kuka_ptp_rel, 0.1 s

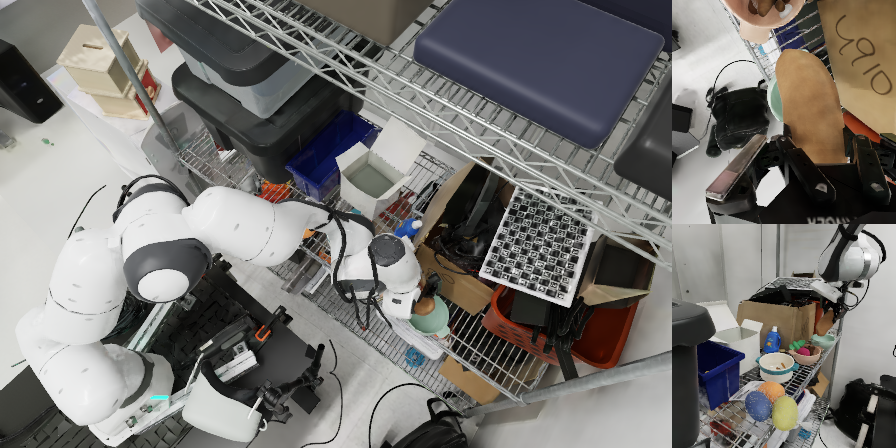R joints -2 40 -31 -105 25 157 64, 603 -398 164, 20 -27 -94, 91 -31 28, 52. Camera 238 -465 1251, 32 31 -89, 67 -74 -2

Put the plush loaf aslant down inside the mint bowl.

PTP_REL {A1 -0.78, A2 0.99, A3 -0.13, A4 1.48, A5 -0.20, A6 -0.74, A7 -0.16}
GRIP(11.4)
